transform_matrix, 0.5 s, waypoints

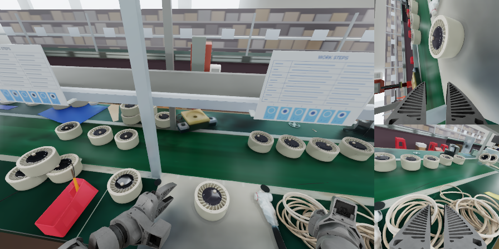R 134 -455 123, 53 -65 -55, -65 -72 22, 31. L 230 80 110, 77 -44 -47, -41 23 -88, 49. Base. Camera -115 24 648, 84 -1 -55, 0 -100 1
right matrix: 0.539 -0.653 0.531 0.134 -0.242 -0.724 -0.645 -0.455 0.806 0.220 -0.549 0.123; gripper: 0.031
left matrix: -0.496 -0.405 0.768 0.230 -0.868 0.230 -0.440 0.080 0.002 -0.885 -0.466 0.110; gripper: 0.049
base: 0.000 0.000 0.000

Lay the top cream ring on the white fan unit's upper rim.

right matrix: 0.545 -0.653 0.526 0.155 -0.260 -0.728 -0.634 -0.474 0.797 0.209 -0.567 0.096; gripper: 0.032
left matrix: -0.496 -0.404 0.768 0.230 -0.868 0.232 -0.439 0.080 -0.001 -0.885 -0.466 0.110; gripper: 0.050
base: 0.000 0.000 0.001
